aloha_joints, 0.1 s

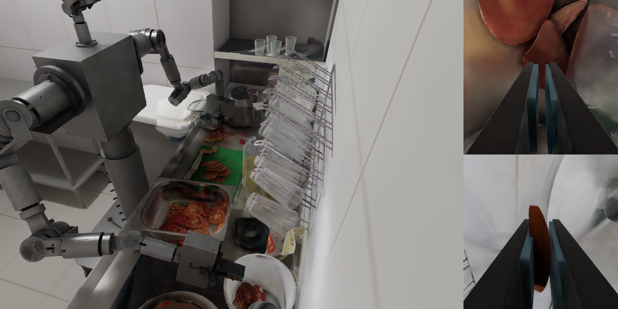R joints 124 -68 54 68 -24 -19 -35, 645 -442 220, 97 8 -21, -20 -12 -97, 8. L joints -96 -74 106 -119 -19 119 81, 313 464 57, 0 1 -100, -96 27 1, 4. Camera 726 -793 888, -21 75 -63, 96 27 0
[-1.672, -1.297, 1.854, -2.073, -0.327, 2.077, 1.422, 0.05, 2.164, -1.190, 0.937, 1.182, -0.423, -0.329, -0.603, 0.10]

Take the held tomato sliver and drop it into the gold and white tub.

[-1.670, -1.315, 1.838, -2.062, -0.309, 2.077, 1.445, 0.05, 2.203, -1.151, 0.858, 1.166, -0.376, -0.335, -0.633, 0.08]
